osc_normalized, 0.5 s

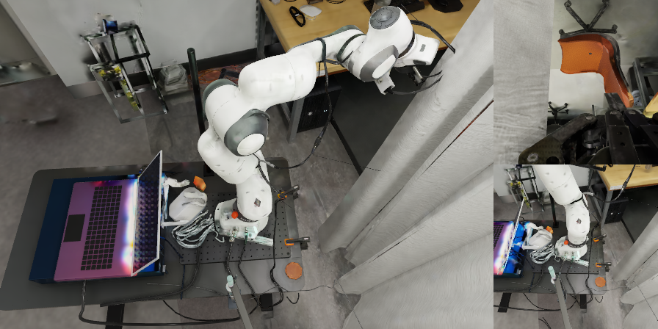R 541 242 581, 63 12 -77, -16 99 2, 1. Camera -46 -470 1351, 3 49 -87, 100 -6 0

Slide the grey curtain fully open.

[0.168, -0.736, -0.005, 0.008, 0.002, -0.012, 0.99]
